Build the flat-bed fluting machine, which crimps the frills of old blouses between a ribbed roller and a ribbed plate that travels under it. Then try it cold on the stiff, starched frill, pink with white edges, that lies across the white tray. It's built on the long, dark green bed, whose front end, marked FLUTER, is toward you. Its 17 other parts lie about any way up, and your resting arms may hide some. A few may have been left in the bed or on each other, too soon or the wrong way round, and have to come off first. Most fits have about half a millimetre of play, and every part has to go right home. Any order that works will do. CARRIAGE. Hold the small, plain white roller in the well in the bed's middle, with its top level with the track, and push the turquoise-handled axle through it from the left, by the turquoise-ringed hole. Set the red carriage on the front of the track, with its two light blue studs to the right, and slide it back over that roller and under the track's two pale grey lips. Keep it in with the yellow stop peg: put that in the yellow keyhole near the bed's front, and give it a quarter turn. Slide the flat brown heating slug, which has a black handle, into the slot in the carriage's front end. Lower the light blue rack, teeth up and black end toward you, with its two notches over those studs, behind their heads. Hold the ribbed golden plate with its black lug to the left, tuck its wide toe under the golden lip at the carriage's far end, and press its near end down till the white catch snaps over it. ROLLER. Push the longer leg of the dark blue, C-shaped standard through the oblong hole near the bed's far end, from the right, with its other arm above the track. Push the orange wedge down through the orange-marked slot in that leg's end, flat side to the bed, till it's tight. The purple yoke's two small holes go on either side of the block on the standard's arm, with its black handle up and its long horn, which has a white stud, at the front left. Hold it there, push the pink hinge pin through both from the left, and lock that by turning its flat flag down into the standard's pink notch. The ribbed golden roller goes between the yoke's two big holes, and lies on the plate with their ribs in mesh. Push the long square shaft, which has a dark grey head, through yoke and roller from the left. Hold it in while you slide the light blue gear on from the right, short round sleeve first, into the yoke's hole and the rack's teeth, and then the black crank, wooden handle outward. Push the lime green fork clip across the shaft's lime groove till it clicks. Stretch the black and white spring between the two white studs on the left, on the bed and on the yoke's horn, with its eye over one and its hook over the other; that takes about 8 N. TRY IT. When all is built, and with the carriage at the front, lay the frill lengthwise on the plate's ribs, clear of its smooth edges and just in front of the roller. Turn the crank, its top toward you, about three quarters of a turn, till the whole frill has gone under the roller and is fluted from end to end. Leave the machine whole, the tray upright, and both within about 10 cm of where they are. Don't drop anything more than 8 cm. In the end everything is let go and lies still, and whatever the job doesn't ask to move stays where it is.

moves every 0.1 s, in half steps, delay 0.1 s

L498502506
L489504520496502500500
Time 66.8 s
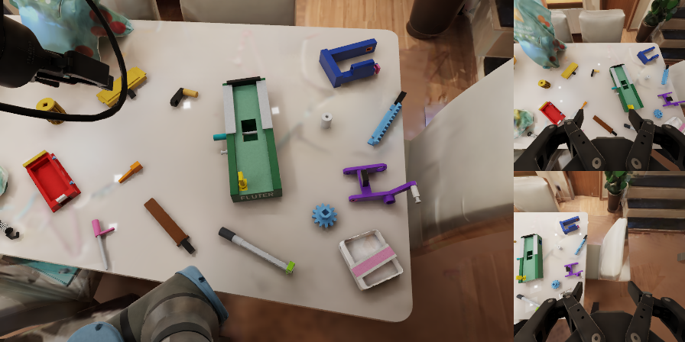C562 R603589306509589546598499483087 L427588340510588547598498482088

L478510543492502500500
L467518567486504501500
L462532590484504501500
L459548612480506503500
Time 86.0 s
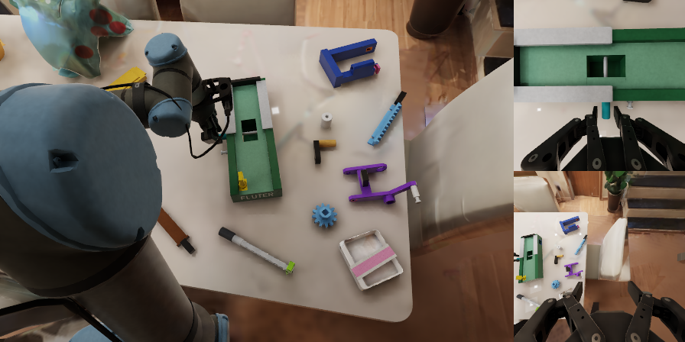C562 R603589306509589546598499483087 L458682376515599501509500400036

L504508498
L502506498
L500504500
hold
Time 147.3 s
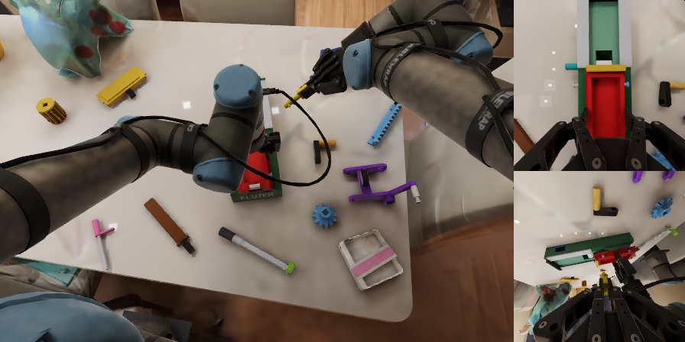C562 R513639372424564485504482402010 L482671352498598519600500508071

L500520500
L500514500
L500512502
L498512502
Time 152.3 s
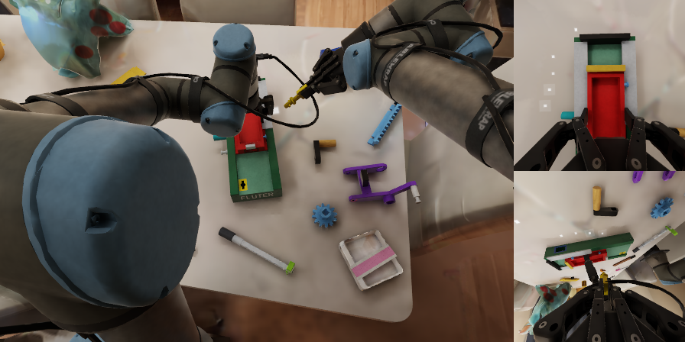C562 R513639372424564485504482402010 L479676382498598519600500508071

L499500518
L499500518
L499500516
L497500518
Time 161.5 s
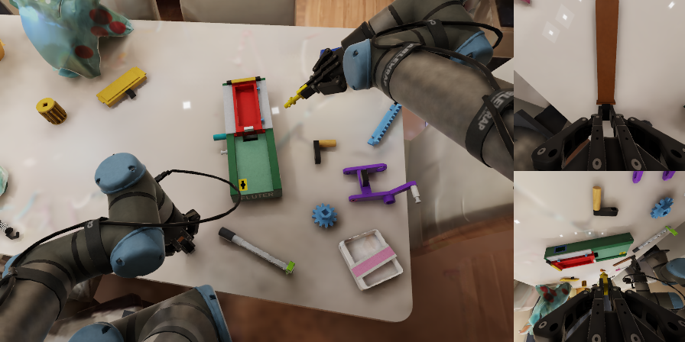C562 R513639372424564485504482402010 L441688301510599488573502569017

L500466500
L500466500
L500466500
L500468502
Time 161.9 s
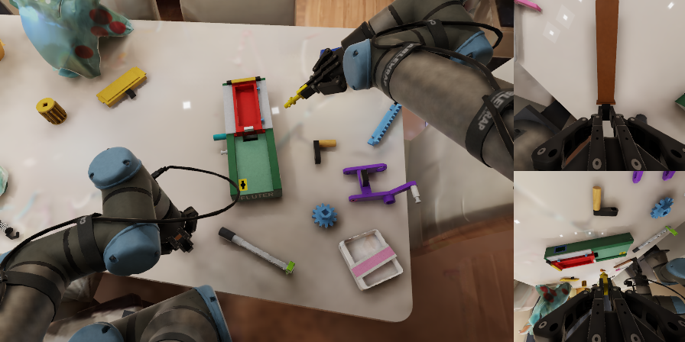C562 R513639372424564485504482402010 L441683301510599488573502569017

L500480500
L500492500
hold
hold
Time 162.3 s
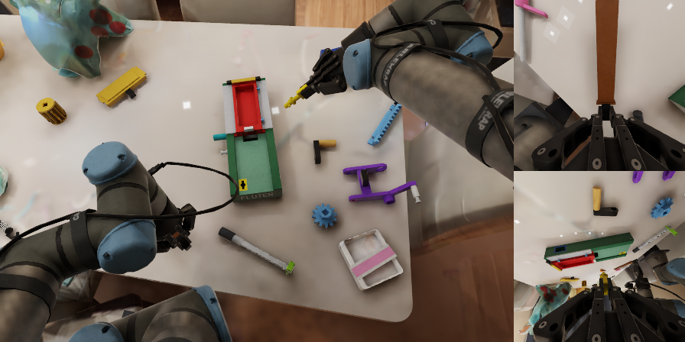C562 R513639372424564485504482402010 L441679301509599488573501569017

hold
L506494508500506500490
L525480529500522500490
L553462558500544498490
L585454580500560498490
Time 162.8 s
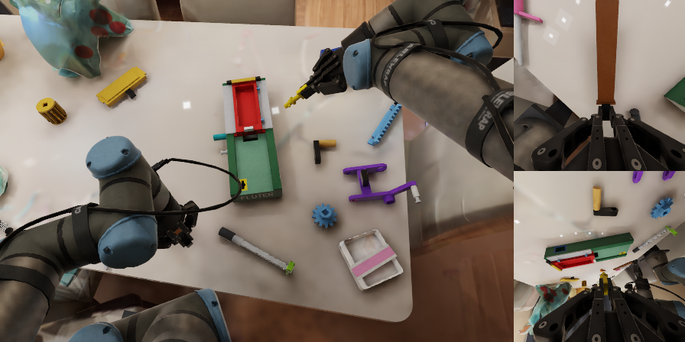C562 R513639372424564485504482402010 L442678303509599488575501566017

L604458583500566498490
L609470569500558500490
L582482544500542500490
L541492520500518500490
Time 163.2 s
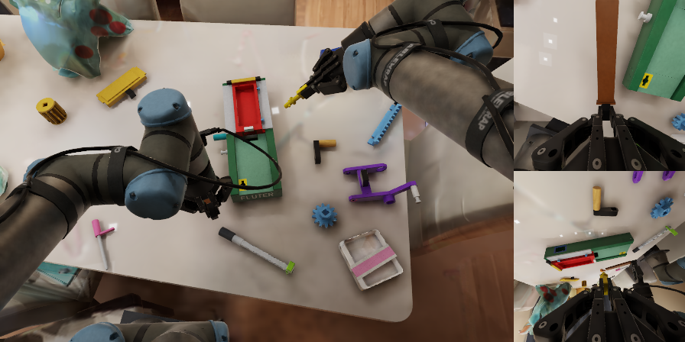C562 R513639372424564485504482402010 L461671317504599485595501530017

L510498506
hold
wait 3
L523502513500506500490
L574510535500520500490
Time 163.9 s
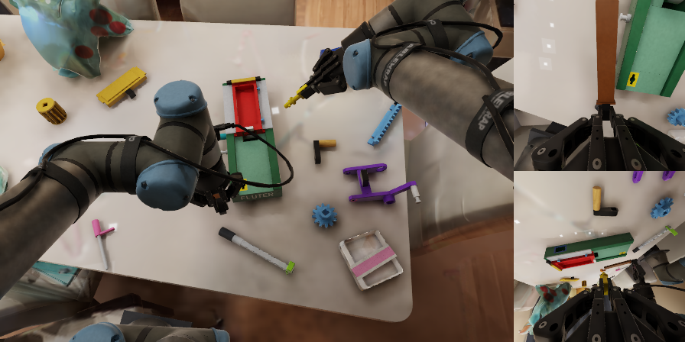C562 R513639372424564485504482402010 L464670319504599484597501525017

L628522550500532500490
L626526542500530500490
L575518519500518500490
L522506503
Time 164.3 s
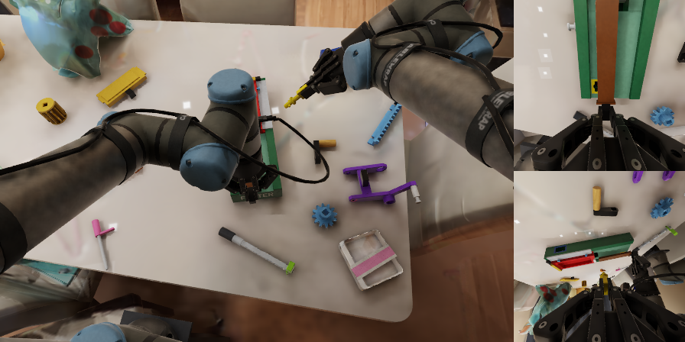C562 R513639372424564485504482402010 L481673326501599484599501511017

hold
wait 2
L500504502
L500508506
L498510510
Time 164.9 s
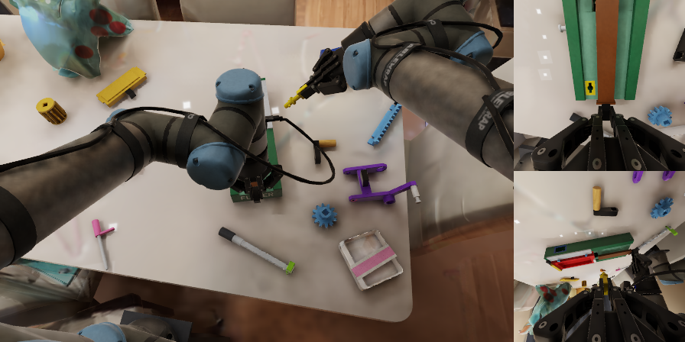C562 R513639372424564485504482402010 L484674327501599484600500508017

L498510510
L498506508
L500504508
L500502510502498502490
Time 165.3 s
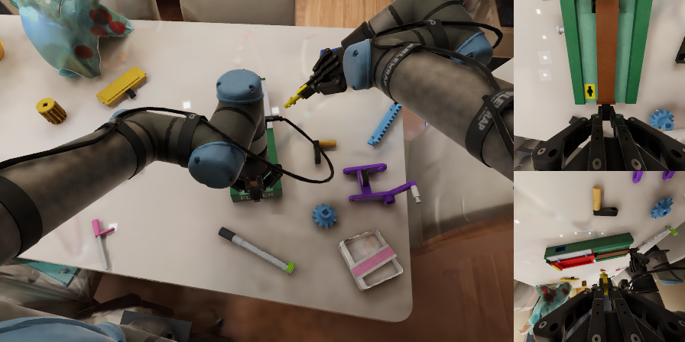C562 R513639372424564485504482402010 L484676328501599484600500508017

L500502510
L498502510
L500500508
L500500510
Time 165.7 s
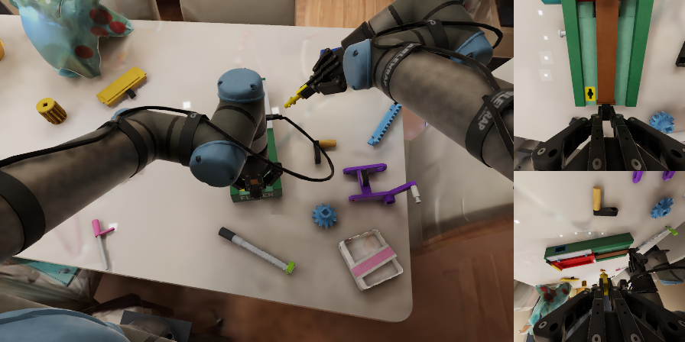C562 R513639372424564485504482402010 L484676329500599485600501509017

L500500508
L498500506
L498500506
L498500506
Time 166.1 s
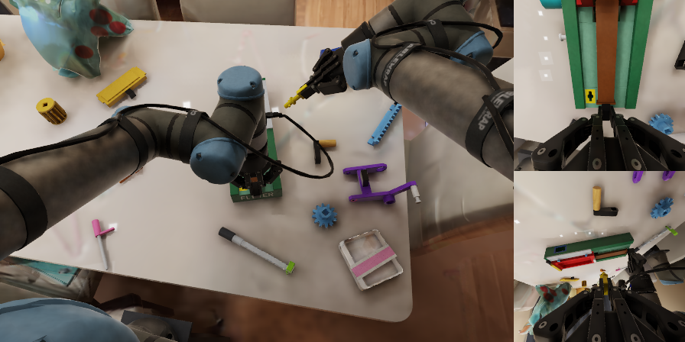C562 R513639372424564485504482402010 L484676331500599485600501509017

L500502506
L500502506
L500500504
L498500504
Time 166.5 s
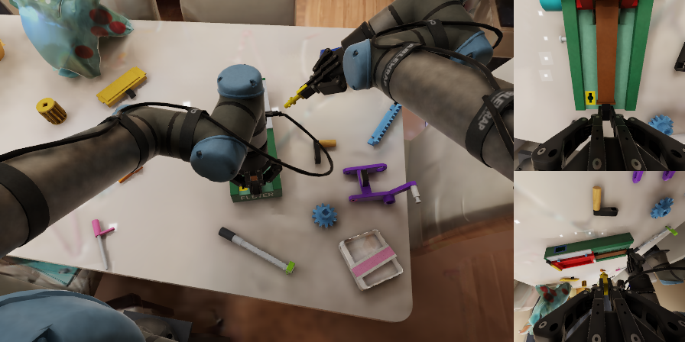C562 R513639372424564485504482402010 L484676331500599485600501509017

L498500506
L498500508
L500500508
L500500506
hold
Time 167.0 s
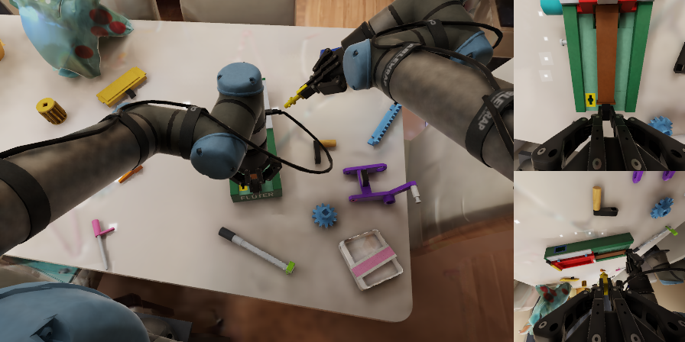C562 R513639372424564485504482402010 L484676333500599485600501509017

hold
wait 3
L498500510
L497500522
L497500530
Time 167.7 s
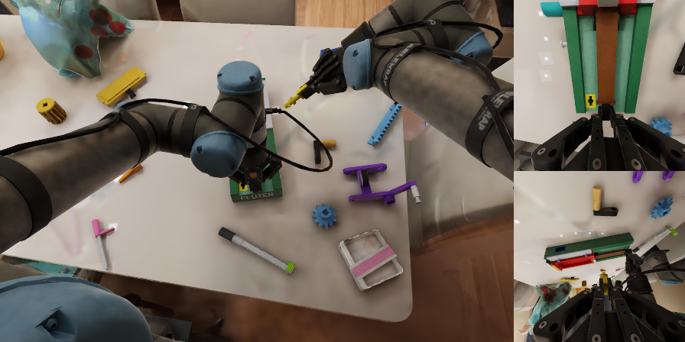C562 R513639372424564485504482402010 L483676333500599485600501509017

L497500530
L497500530
L497500530
L497500530
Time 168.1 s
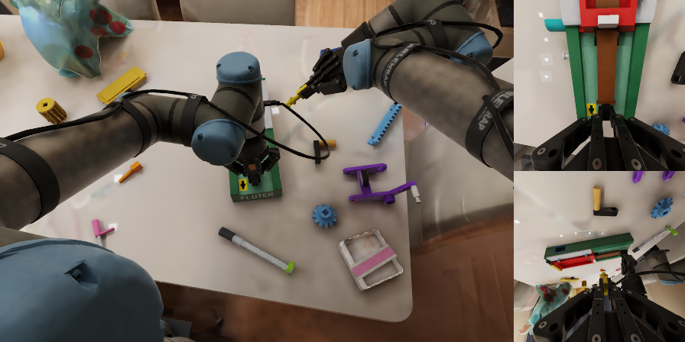C562 R513639372424564485504482402010 L483676339500599485600501509017

L497500530
L499500530
L499500530
L499500530
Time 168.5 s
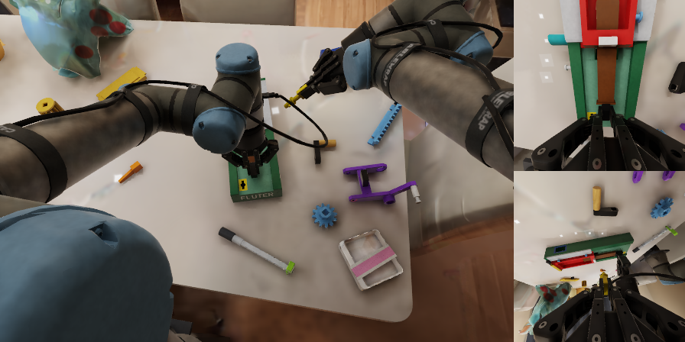C562 R513639372424564485504482402010 L482676345500599485600501509017

L497500530
L497500530
L497500530
L497500530
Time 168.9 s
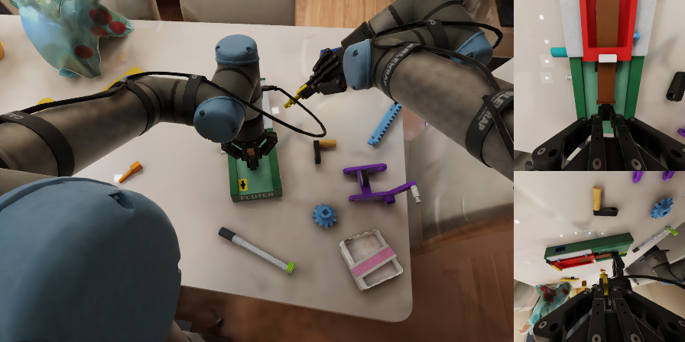C562 R513639372424564485504482402010 L482676350500599485600501509017

L497500530
L497500530
L499500530
L499500520
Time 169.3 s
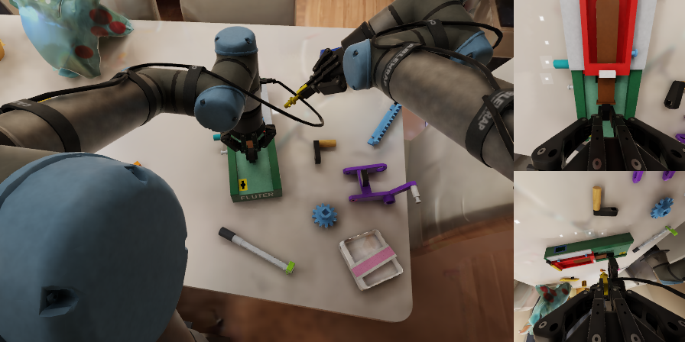C562 R513639372424564485504482402010 L481676356500599485600501509017

L499500518
L497500516
L497500520
L499500518
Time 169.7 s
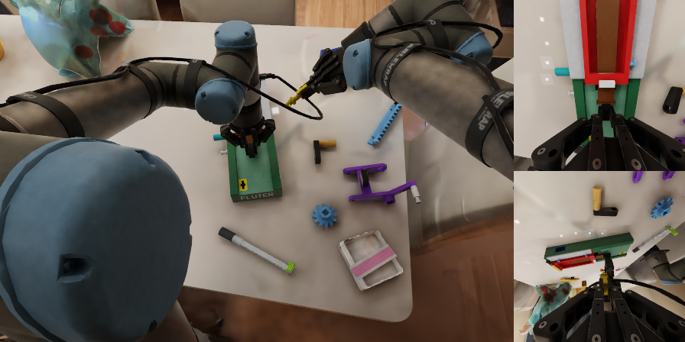C562 R513639372424564485504482402010 L481676359500599485600501509017

L499500518
L499502516
L497502514
L499500512
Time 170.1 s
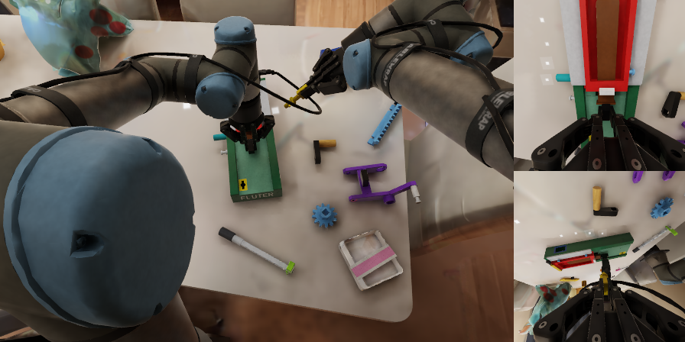C562 R513639372424564485504482402010 L481676362500599485600501509017

L499500512
L500500510
L498500510
L498500508
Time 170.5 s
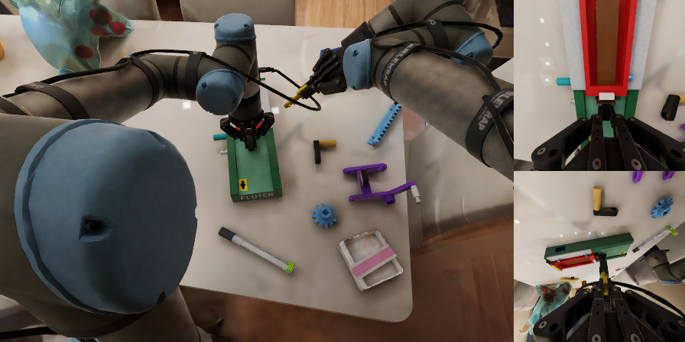C562 R513639372424564485504482402010 L481676364500599485600501509017

L500500508
L500500506
L500500506
L500500506
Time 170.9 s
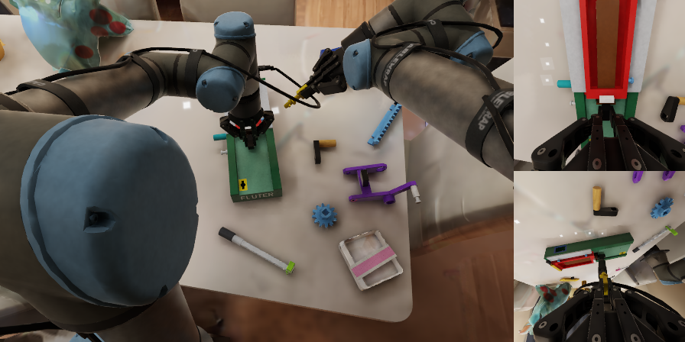C562 R513639372424564485504482402010 L481676365500599485600501509017

L500500506
L500500506
L500500506
L500500506
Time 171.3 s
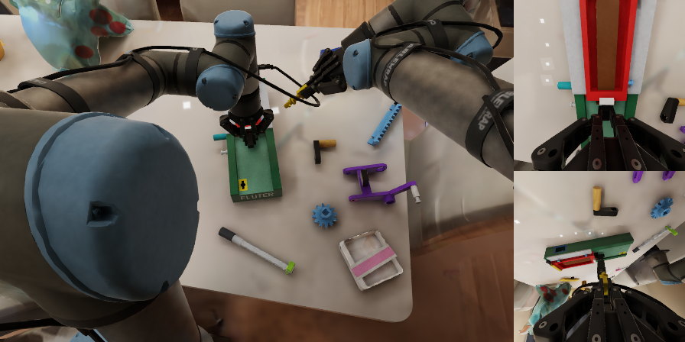C562 R513639372424564485504482402010 L481676366500599485600501509017

L500500506
L500500506
L500500506
L500500506
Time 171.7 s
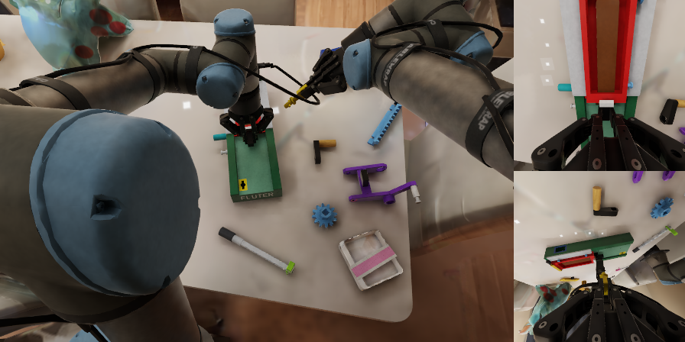C562 R513639372424564485504482402010 L481676367500599485600501509017

L498500506
hold
hold
hold
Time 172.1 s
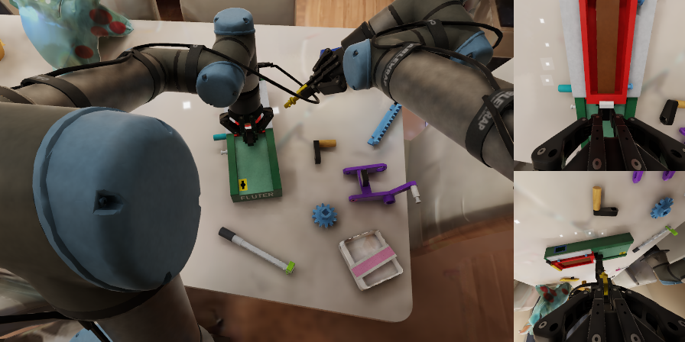C562 R513639372424564485504482402010 L480676368500599485600501509017

hold
L500500502500500500519
L500500502500500500519
L500500504500500500519
L500500502500500500512
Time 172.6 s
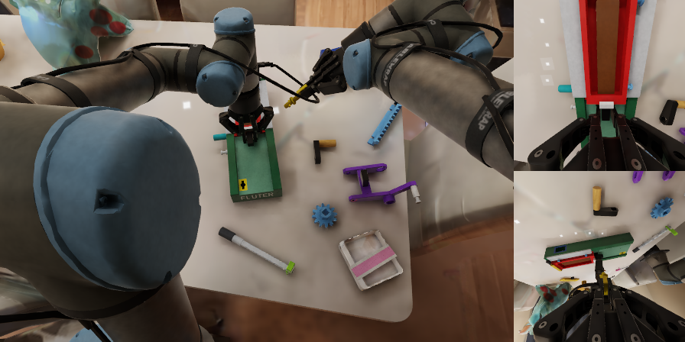C562 R513639372424564485504482402010 L480676368500599484600501509029

L500488502
L500476502
L500466504
L500466506500500500540
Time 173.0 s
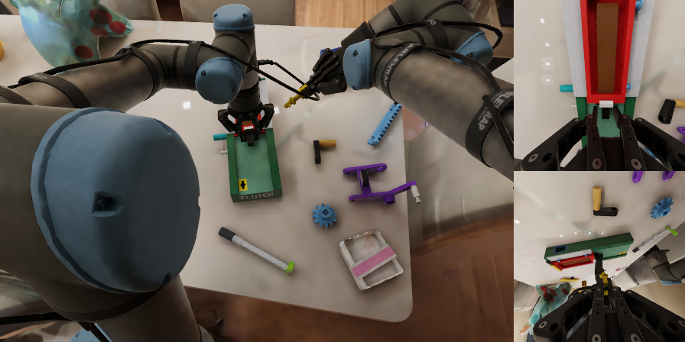C562 R513639372424564485504482402010 L480674368500599484600501509035

L500466506500500500540
L500466506500500500540
L500476502502500500539
L500488500502500500527
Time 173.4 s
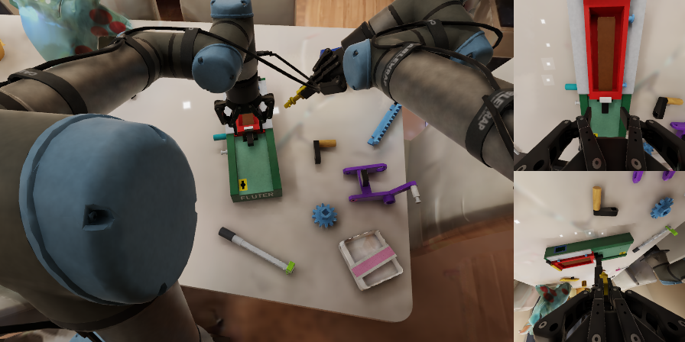C562 R513639372424564485504482402010 L480669369500599484600501509060

L500498498500500500515
L502498500
hold
hold
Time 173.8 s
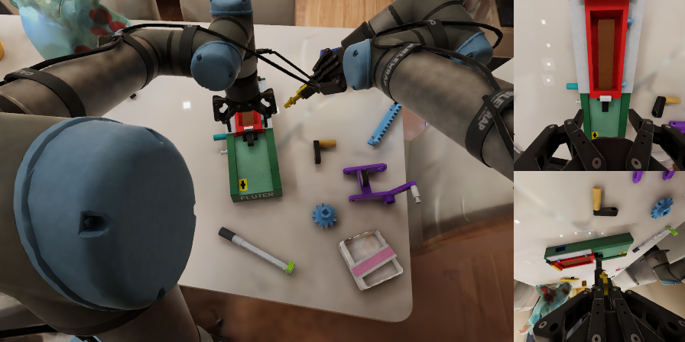C562 R513639372424564485504482402010 L480667370500599485600501509087

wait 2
L496502506500502498500
L479502521502506494500
L456502542505512488500
L431502565507516482500
L410504578509520478500
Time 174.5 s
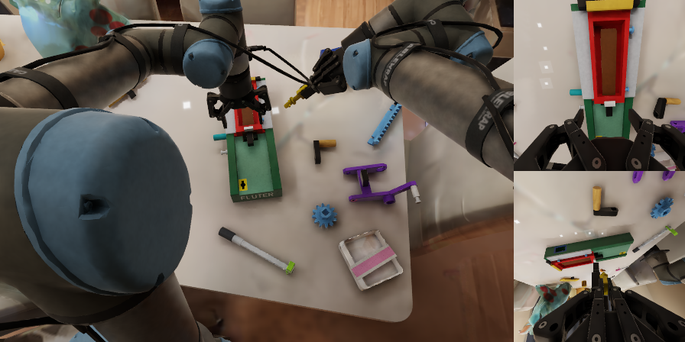C562 R513639372424564485504482402010 L476667374504599486600497504087

L392502589511522476500
L378500591515524477500
L368500588519526479500
L364500578521526481500
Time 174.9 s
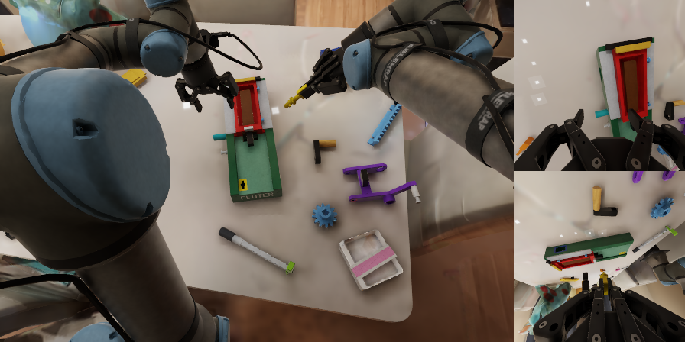C562 R513639372424564485504482402010 L457668389516598492598483489087

L369498568521524485500
L383496555521520487500
L406498540516516491500
L439500523510510494500
